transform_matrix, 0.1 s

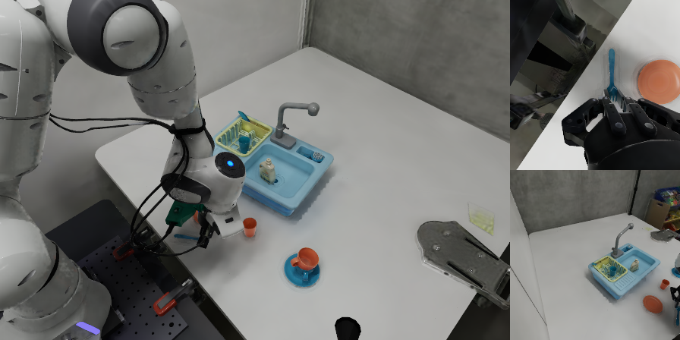R 339 17 40, -17 22 -96, 83 56 -2, 22. Camera 98 -436 878, 47 48 -74, 72 -69 1
matrix: -0.531 0.831 -0.168 0.339 0.801 0.557 0.221 0.017 0.277 -0.017 -0.961 0.040; gripper: 0.022

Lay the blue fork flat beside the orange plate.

matrix: -0.534 0.831 -0.156 0.352 0.797 0.557 0.233 0.014 0.281 0.000 -0.960 0.023; gripper: 0.000
